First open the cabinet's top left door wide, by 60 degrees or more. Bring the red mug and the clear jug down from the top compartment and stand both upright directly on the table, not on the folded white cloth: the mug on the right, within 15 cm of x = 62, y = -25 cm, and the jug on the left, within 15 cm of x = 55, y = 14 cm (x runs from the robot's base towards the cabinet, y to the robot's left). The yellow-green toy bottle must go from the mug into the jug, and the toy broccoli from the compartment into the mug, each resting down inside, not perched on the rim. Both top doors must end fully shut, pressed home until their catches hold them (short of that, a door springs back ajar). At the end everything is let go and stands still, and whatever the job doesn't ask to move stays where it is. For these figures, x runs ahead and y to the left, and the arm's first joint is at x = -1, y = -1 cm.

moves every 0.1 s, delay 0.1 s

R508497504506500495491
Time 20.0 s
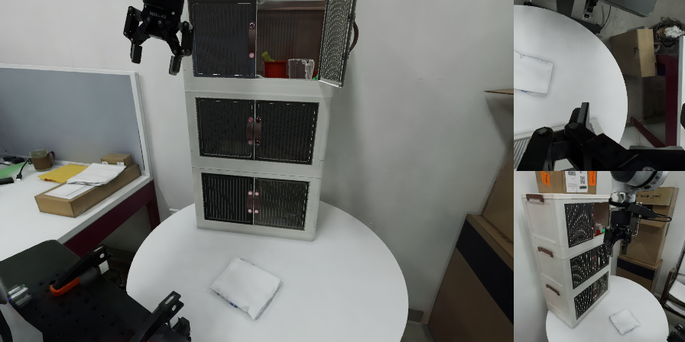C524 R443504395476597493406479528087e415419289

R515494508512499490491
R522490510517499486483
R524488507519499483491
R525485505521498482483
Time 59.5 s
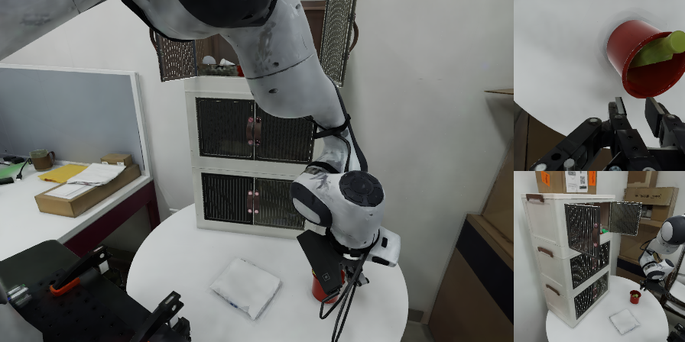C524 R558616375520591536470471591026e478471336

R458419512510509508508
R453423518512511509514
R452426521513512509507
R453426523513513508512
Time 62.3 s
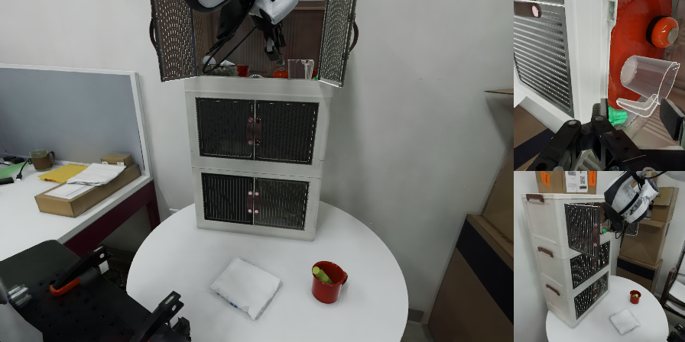C524 R516492443535561571509422562054e429423314

R508499530503502497500
R508499525503502497500
R508500521503501497500
R507500519502501498500
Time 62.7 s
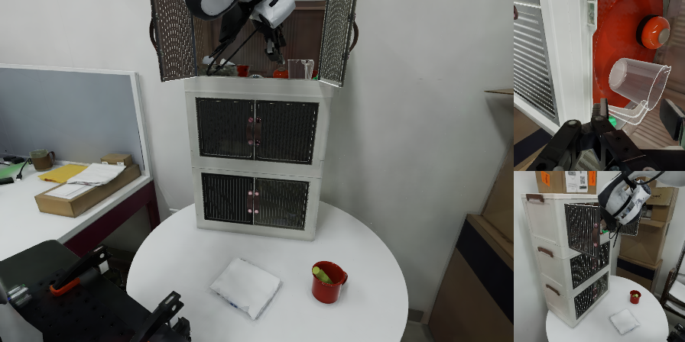C524 R517492450537558572508420560054e432425319

R506500517502501498500
R507499516502501498500
R506499516502501498500
R506500514
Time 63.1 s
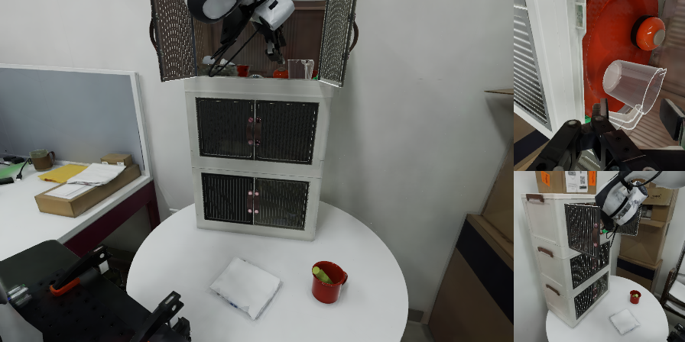C524 R517491454538557573508420559054e433426321

R506501511
R506501508
R505501506
R505501506
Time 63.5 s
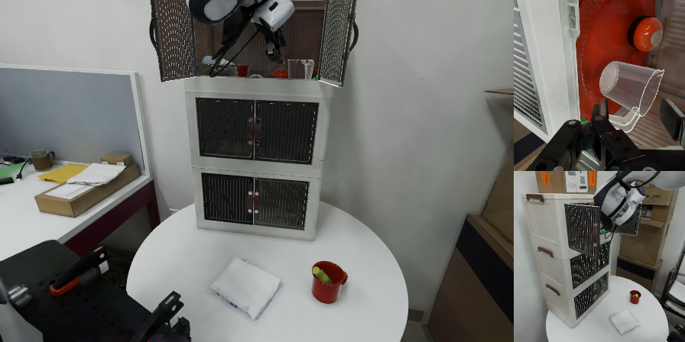C524 R517491455538557573508419559054e433427323

R504501505
R504501505
R502501504
R501500503
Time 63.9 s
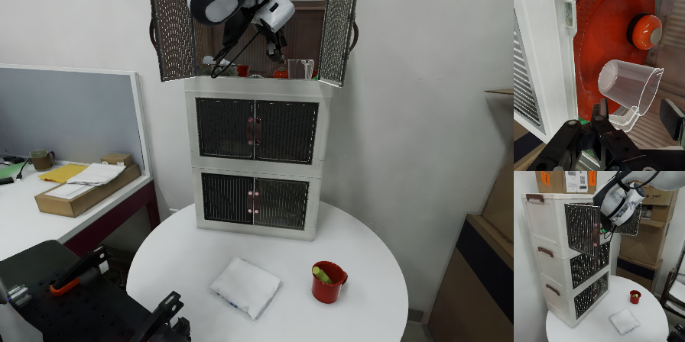C524 R518491456539556573508419558054e434427323

hold
hold
hold
hold
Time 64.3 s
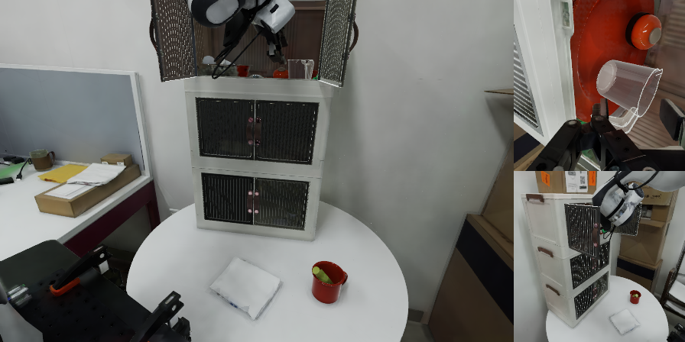C524 R519491457539556573508419558054e434428324

hold
hold
hold
hold
R500500498
R500500498
R500500498
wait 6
R506504509502501499500
R513507520504501497500
R520513528505503501500
R527519533506504506500
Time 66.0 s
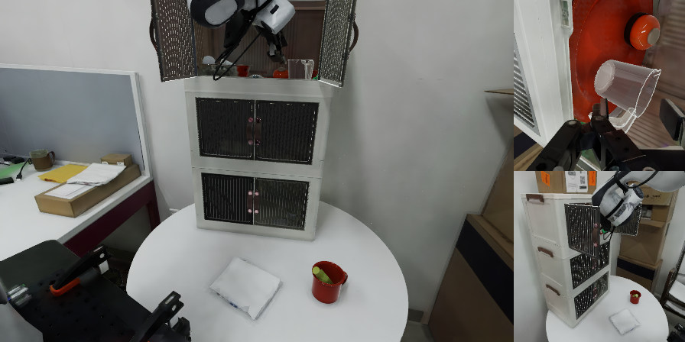C524 R519492458540554574506418557054e436429325

R530522534505506510500
R528521532505506511500
R522516529504505511500
R515513526500505510500
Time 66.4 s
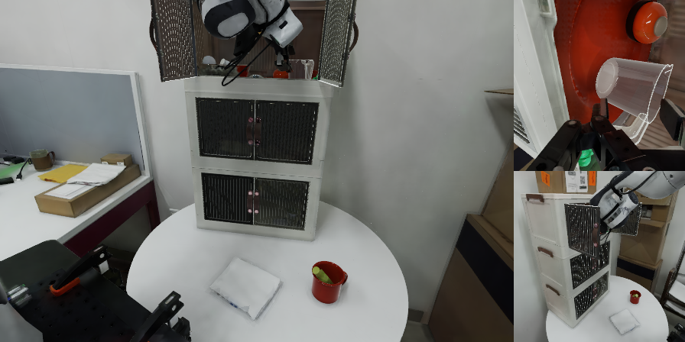C524 R527498464539555574516417553054e441434333

R511510524498505509500
R508508522496505507500
R505507519497504505500
R505507517496504505500
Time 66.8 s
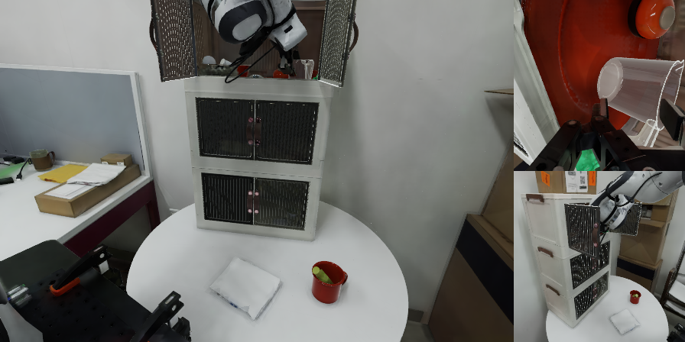C524 R529500468538559571523420555054e440437338

R506508515496504505500
R507508514495504505500
R507508515494504505500
R505506514495503504500
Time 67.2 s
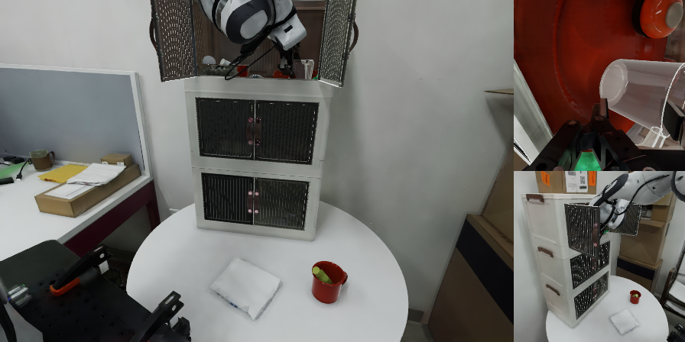C524 R530503470537565566529424558054e438439341

R504504513497503502500
R502502511
R501502509
R501501508
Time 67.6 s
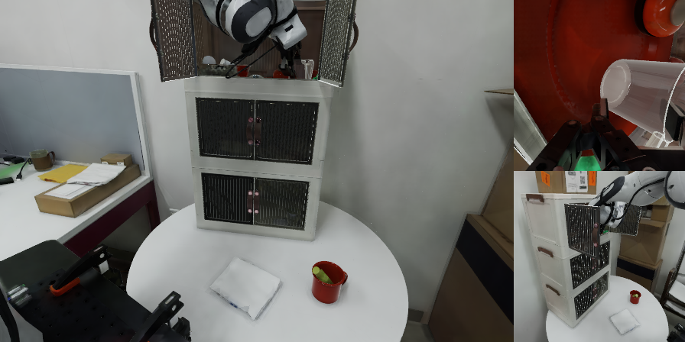C524 R531504471538566565531425559054e437441344

R501500507499501501460
R501500507500501501460
R501500505500500501460
R501501503500500500460
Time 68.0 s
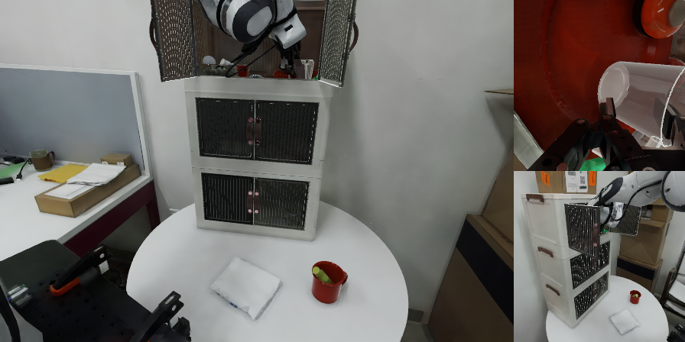C524 R531503473538567564532426559034e437442345

R501501501500500500466
R500501499500500500475
R500501498500500500484
R500502498500500500492
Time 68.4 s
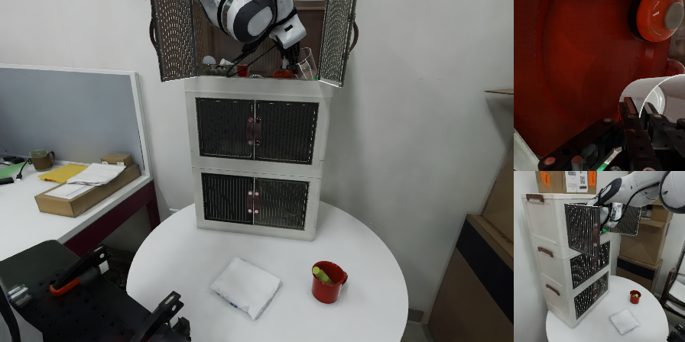C524 R531504474538567564531426559006e437442346

R500501498500500500494
R499500498500500500494
R499500498500500500494
hold
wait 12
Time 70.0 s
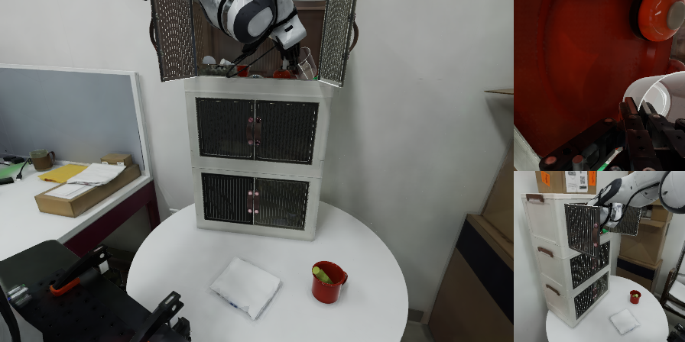C524 R532504473538567564532426559006e437442346

hold
hold
hold
hold
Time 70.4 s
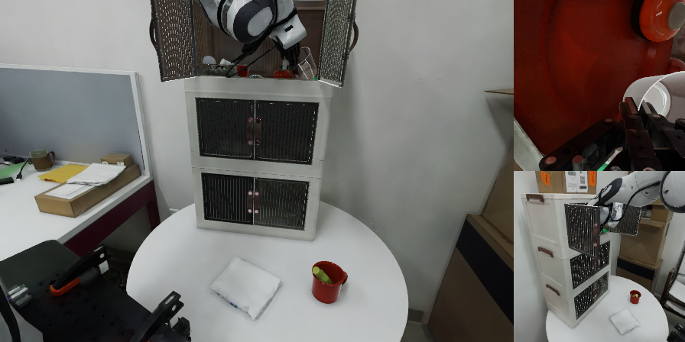C524 R531504473538567564532426559006e436441345

hold
R489494496501496493494
R478489490503492486494
R470484480503491485494
R466479470504492487494
R472478469503494491494
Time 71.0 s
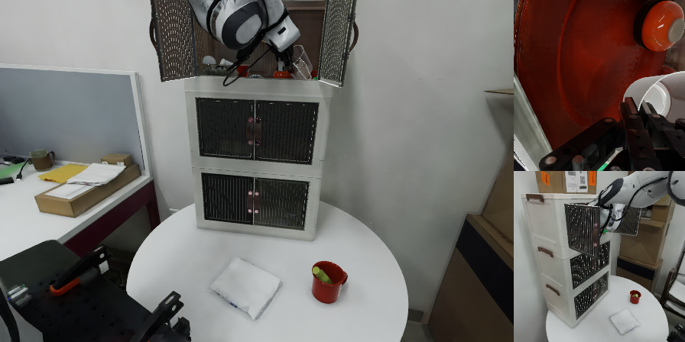C524 R525502470542560568517421559006e435438340

R478477462502496496494
R483477457501498500494
R486477455502500503494
R486477453502501504494
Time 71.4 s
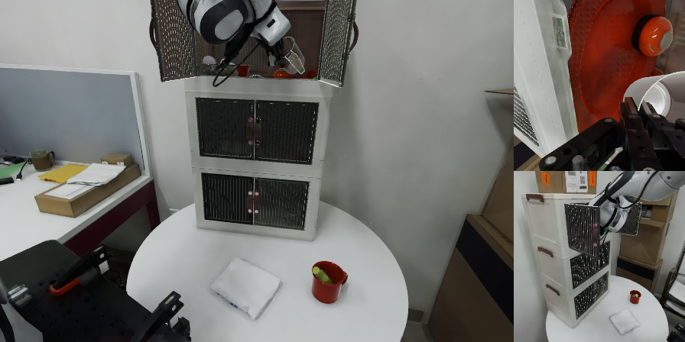C524 R519497460542558570513420558006e433430330

R484477452502501504494
R484479454502501504494
R482479454502501505494
R482479454502501506494
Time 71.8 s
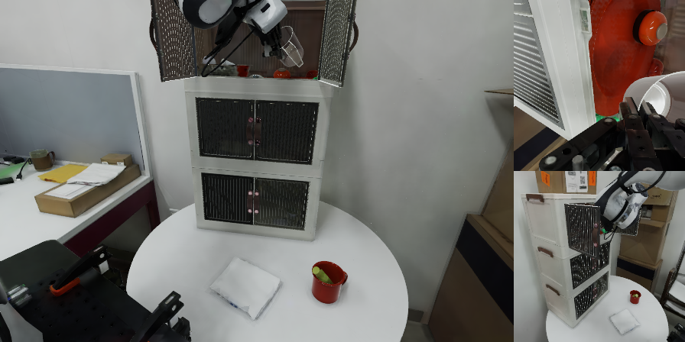C524 R515491447542558570517419556006e429424317

R483480455502500506494
R481487454500500507494
R480493453499499507494
R480498454498498507494
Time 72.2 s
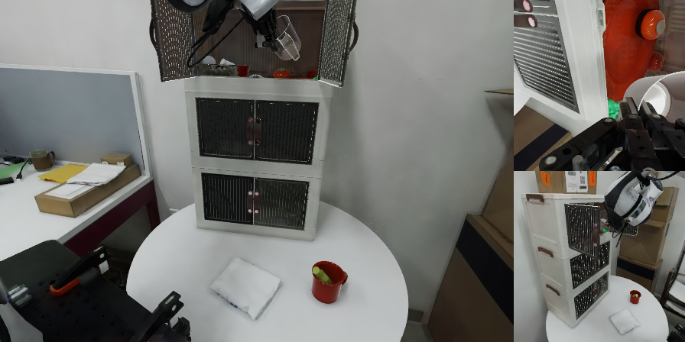C524 R511488436540559570519419556006e424421306

R481511460495497505494
R482521466492495504494
R484530470490494503494
R490522481493496503494
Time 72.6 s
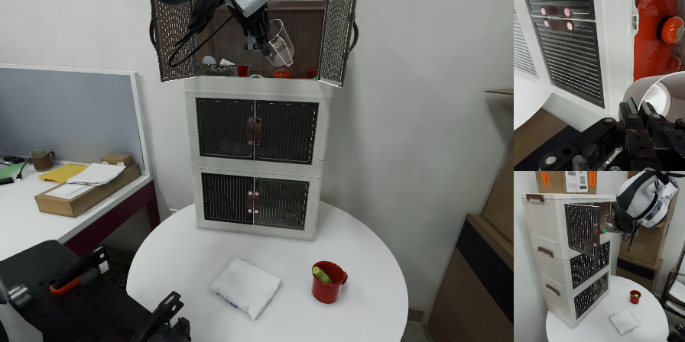C524 R504495422535565567520425563006e419419296

R492524485492496502494
R492527488491495501494
R492533487490494500494
R495525491492495501494
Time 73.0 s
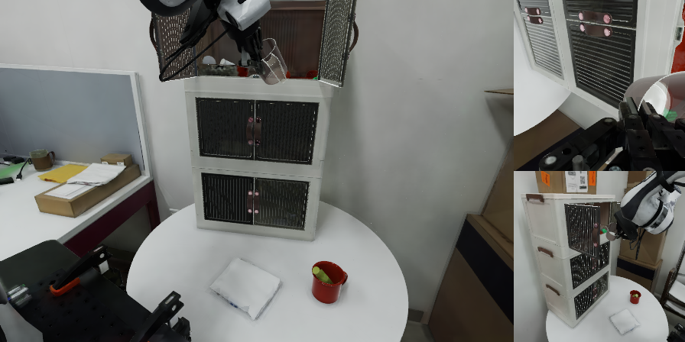C524 R501505417532571562517431570006e418419294

R496527491492495501494
R497529491491494500494
R497535490489493500494
R499528493491495500494
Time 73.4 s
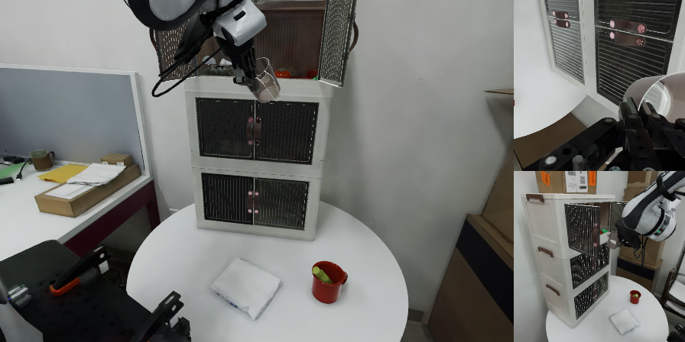C524 R497514413529576558514437576006e418419295

R499530494491495500494
R499533494490494500494
R497538492489493500494
R500530495491495500494
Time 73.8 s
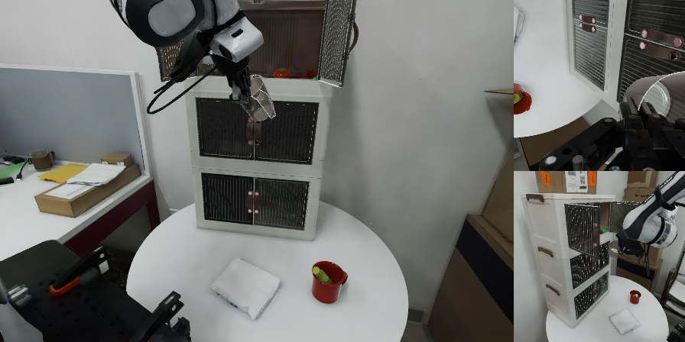C524 R494526408526582551508446584006e419419297

R500531495491495500494
R499533495491495501494
R497538494490494501494
R500530497492496501494
